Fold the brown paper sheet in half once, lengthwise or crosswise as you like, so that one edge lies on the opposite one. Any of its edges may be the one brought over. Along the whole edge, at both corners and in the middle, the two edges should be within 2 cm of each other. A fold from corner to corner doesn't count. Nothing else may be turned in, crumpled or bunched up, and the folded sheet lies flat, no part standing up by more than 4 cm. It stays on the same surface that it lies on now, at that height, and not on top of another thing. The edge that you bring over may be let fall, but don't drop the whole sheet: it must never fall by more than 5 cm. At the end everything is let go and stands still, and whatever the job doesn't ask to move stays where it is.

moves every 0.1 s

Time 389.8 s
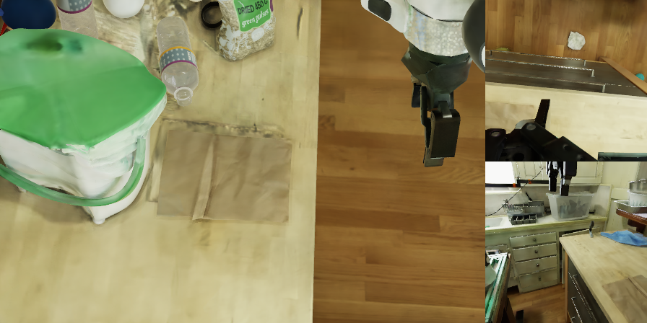C554 R555704410506600495503495400088e657639359

R494505507500500500460
R487511514500500500460
R475521528500500500460
R464529540500500501461
R454537552500500501471
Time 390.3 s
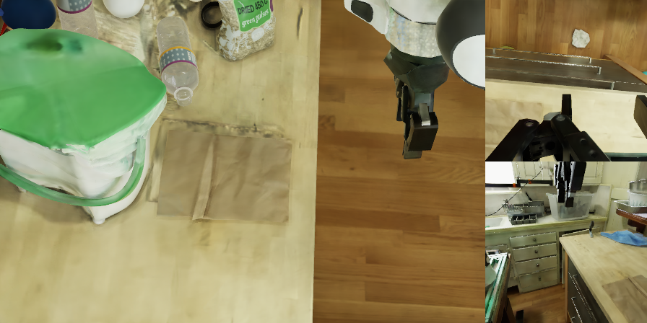C554 R551708415505600496503496400056e653638360

R446542559500500501480
R441545562500501500489
R439546563500501500500
R439547564501502501500
R439548565
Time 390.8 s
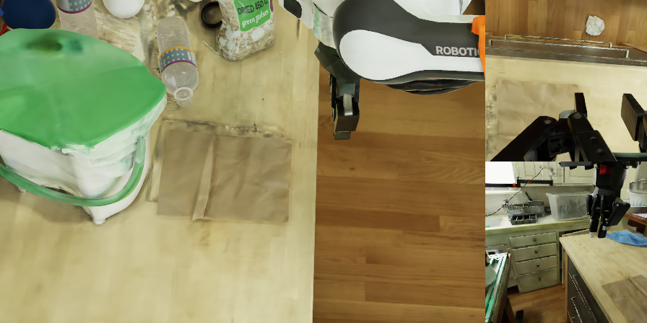C554 R531728436504600496500496400036e624640368

R441549565502502501500
R442550565502502502500
R443552564503502502500
R443554563503502502500
R445557561503502502500
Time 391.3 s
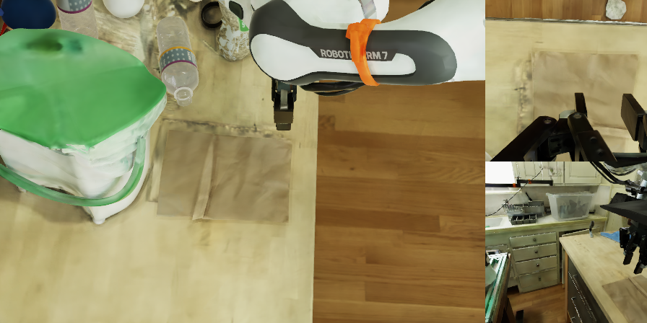C554 R514749456503600498495498400036e598652378

R445560559502502502500
R449559553
R454557548
R461549539
R466540532501499503500
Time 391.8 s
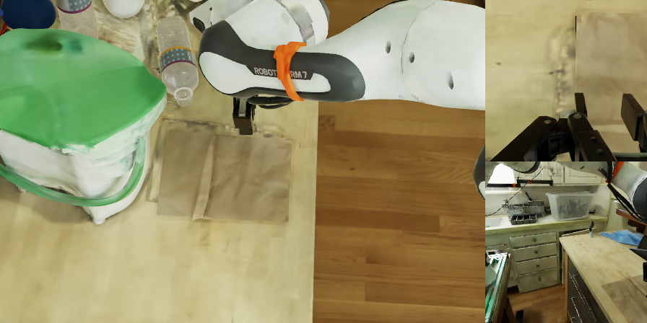C554 R501772471504600499492499400036e581671389

R472528524501499503500
R477518518501499504500
R482508513500499504500
R486501509500499504500
R489497507500499503500
